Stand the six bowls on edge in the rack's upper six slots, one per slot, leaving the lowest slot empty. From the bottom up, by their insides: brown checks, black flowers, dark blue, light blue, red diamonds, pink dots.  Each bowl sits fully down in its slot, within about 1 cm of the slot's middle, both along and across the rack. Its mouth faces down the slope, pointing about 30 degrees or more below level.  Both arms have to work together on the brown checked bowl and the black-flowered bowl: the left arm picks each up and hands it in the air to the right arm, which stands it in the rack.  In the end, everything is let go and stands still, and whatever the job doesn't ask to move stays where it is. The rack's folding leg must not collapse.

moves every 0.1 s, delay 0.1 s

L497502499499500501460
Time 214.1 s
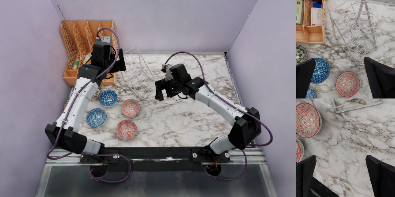C561 R523693368450574544582524552092 L461659393508554584599483501091

L495505498499499502460
L487511494497499505469
L479517490495499508500
L471522486493498511500
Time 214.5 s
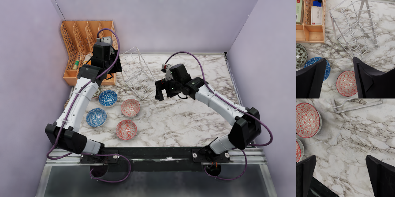C561 R523693368450574544582524552092 L461661392508556582599485502051

L465522484493497512500
L463521482493497512500
L462520482494497512500
L461520483494497511500
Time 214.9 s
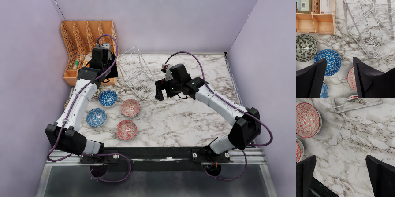C561 R523693368450574544582524552092 L453670389501564577600494504051

L462521483493498511500
L463521484493498511500
L464522484492499510500
L465523483492500509500
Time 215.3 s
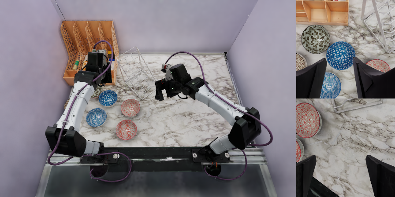C561 R523693368450574544582524552092 L443678385493570571600504506051

L466522483492500509500
L467523484491501508500
L468523485491501507500
L467525486490501507500
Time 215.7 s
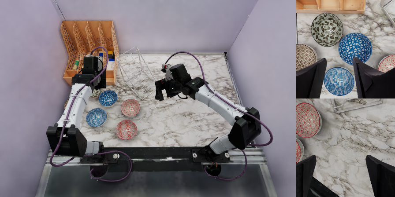C561 R523693368450574544582524552092 L433686381486576564599512507051

L468529487490501506500
L469529488490502506500
L469530489490502505500
L468528491490502505500
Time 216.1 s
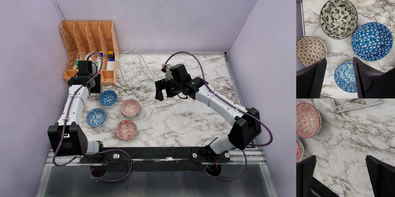C561 R523693368450574544582524552092 L423694376481581555598519506051

L468526492491502504500
L470525492492502504500
L473523492493501503500
L477520493494501502500
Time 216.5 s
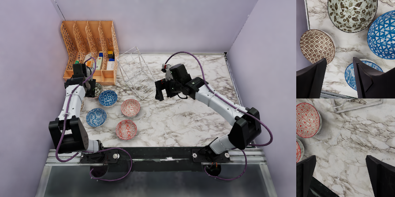C561 R523693368450574544582524552092 L414702373477586547597523505051

L484513497496501501500
L487511497497501501500
L489511497497501501500
L489511496497501500500
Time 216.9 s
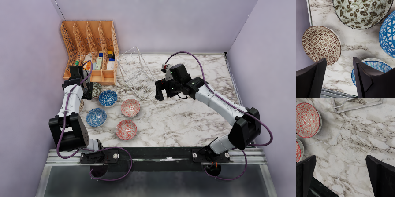C561 R523693368450574544582524552092 L409706371476587542597525503051

L488511496497500500500
L489510497497500500500
L492509498
L492509497498500500500
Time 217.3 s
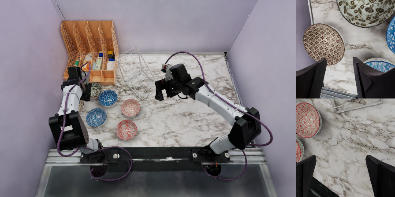C561 R523693368450574544582524552092 L406708370475588540597526503051

L492509497498500500500
L491507497
L493506498
L496505499
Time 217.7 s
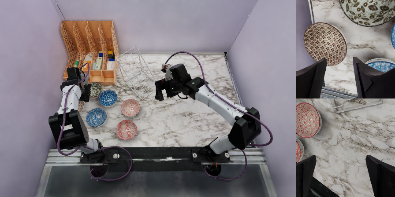C561 R523693368450574544582524552092 L405710369475589538596526503051

L497504499
L498504499
L498504499
L498504499
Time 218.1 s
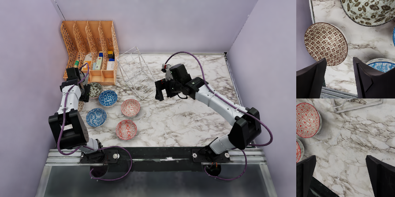C561 R523693368450574544582524552092 L404710369475589538596526502051

L499503500
hold
hold
hold
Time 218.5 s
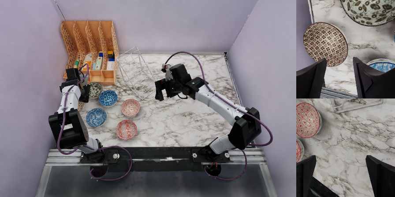C561 R523693368450574544582524552092 L404711369475589538597526502051

hold
hold
R499495502501498500460 L500502499
R498490504503497500460 L500504500
R496483506505491500469 L498509503
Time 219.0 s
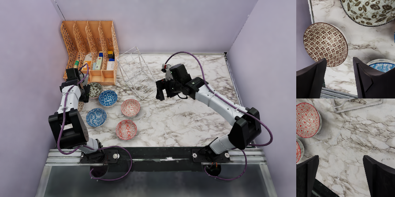C561 R523693368450575544582524552068 L404711369475589538597526502051

R494474509509485500500 L496512507502500501500
R489463514513480501500 L496519506
R487457518516478502500 L497523504502500500500
R489465514513482502500 L498517503
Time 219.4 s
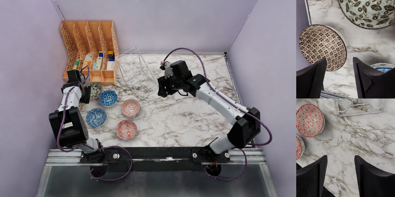C561 R522686371445572543575521562051 L404716369476589537597526502051

R486466515515481502500 L498515504501500500500
R484466515517480502500 L498515504
R486472514514484502500 L498511503
R482469515517483503500 L499510501
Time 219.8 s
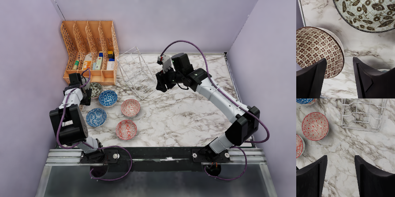C561 R518677375437565542564513576051 L403722369476590537597525502051

R478467516519482504500 L499505502501499500500
R471465517522479505500 L498502503
R466463517525477506500 L499501502
R464466515526476507500
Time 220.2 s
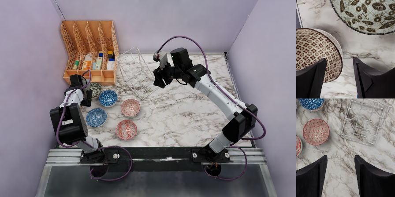C561 R513671378430559540551504586051 L403724369476590537597525502051

R462468514527476507500
R459470511528476507500 L500500501500500500460
R458472510528476507500 L500500500500500500460
R457474508528476508500 L500500500500500500461
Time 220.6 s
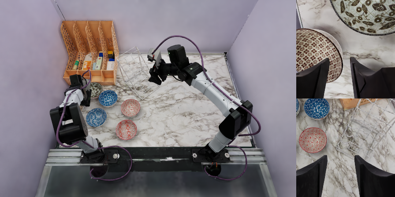C561 R505668382421550535534488593051 L403724369476590537597525502027

R457476507528477508500 L500500500500500500487
R457480504528477508500 L499493500500500500495
R456483502528477508500 L498487499
R456485499528477509500 L499478498500501503500
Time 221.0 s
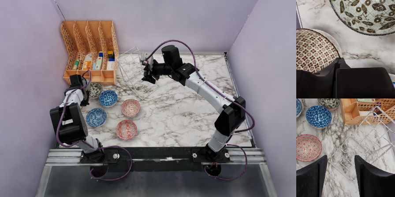C561 R494667383413541527515471595051 L403724369476590537597525502004

R456488498528478509500 L500469497499503505500
R456492495526478509500 L503462493499507509498
R456498493525479508500 L507456492501512512498
R459502492522480507500 L510452493505516517498
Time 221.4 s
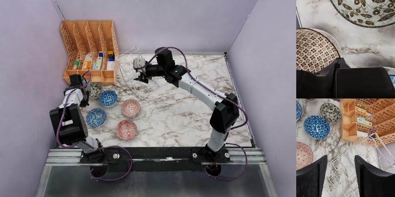C561 R483667383407532517499453588051 L404722366477591534597525499003

R463503492520482507500 L512452494507519520498
R471499493516486506500 L513459492507520521498
R478494494514489506500 L512467490506520522498
R485489496510493505500 L512471491506519522498
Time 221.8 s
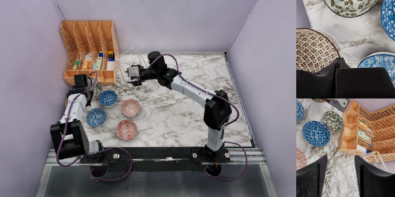C561 R474672381404529507488441580051 L411712365473585545591538483003

R490487497508495505500 L512471493507519523498
R492488498506496504500 L512470497510518523498
R493489499505496504500 L512470500512517523498
R493490499505497504500 L513471502513516522498
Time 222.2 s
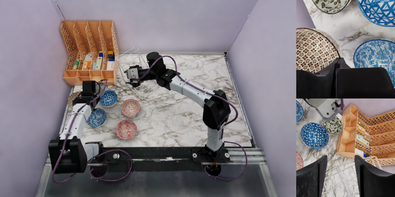C561 R472671380404527505487438577051 L418709361472579554579551466003

R493490499504497504500 L514472504514516522498
R494491499504498503500 L517472507516515521498
R496493499503498502500 L519472509517515521498
R498494499 L523471512518514520498
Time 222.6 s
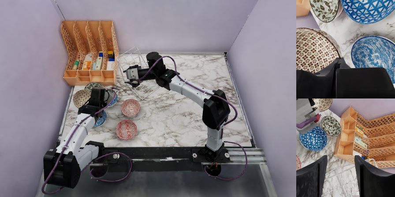C561 R471670380403525504487436575051 L426707359473571565561565454003

R499496500 L525470514520513519498
L529472517519513518498
L531475518519512517498
R501502501 L533473520519511515498
